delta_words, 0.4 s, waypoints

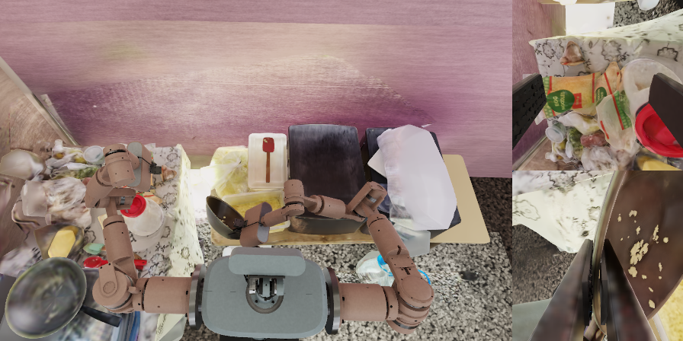R -88 1150 348, -65 76 -1, 16 14 98, 3. L -388 1021 530, -2 96 26, 5 26 -96, 82. Camera 1506, 0 88 48, 100 0 0

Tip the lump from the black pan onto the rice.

R right 40 up 20 away 40 tipnear 17 tipleft 18 close 3 L right 0 tipaway 0
